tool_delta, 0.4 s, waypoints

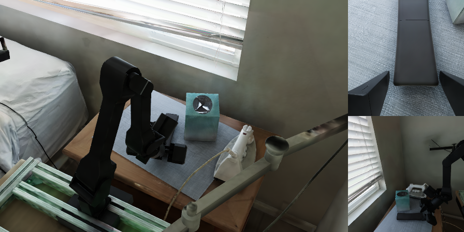R -45 905 733, 12 81 58, 98 1 -21, 59. Camera 934, 0 71 71, 100 0 0

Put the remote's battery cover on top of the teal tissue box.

R514500484500491500500
